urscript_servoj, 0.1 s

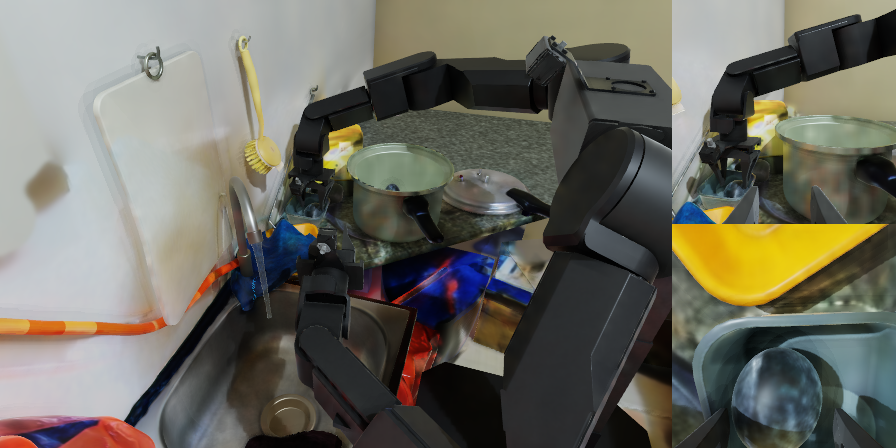R joints -75 32 95 -53 -53 61 49, 528 -244 49, 0 5 -100, 100 -2 -1, 50. L joints 22 -42 -37 100 49 -45 11, 359 81 219, 19 -95 25, -98 -19 1, 24. Camera 173 662 656, 25 -78 -57, -95 -31 0
servoj([-1.3166, 0.5519, 1.6562, -0.9238, -0.9260, 1.0725, 0.8576]) # right
rq_move(128) # right
servoj([0.3784, -0.7366, -0.6459, 1.7436, 0.8569, -0.7857, 0.1934]) # left
rq_move(193) # left

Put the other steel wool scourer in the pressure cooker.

servoj([-1.3117, 0.5474, 1.6563, -0.9187, -0.9174, 1.0710, 0.8500]) # right
rq_move(192) # left
